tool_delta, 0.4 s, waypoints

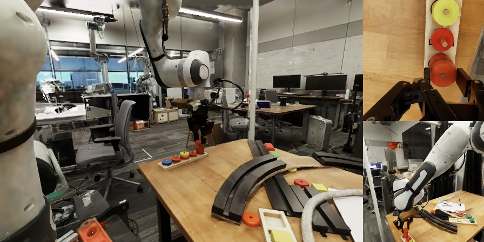R 70 234 711, 0 100 -2, -60 1 80, 37. Camera 305, -1 21 98, 100 3 0

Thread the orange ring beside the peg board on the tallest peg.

R495502511499498500510
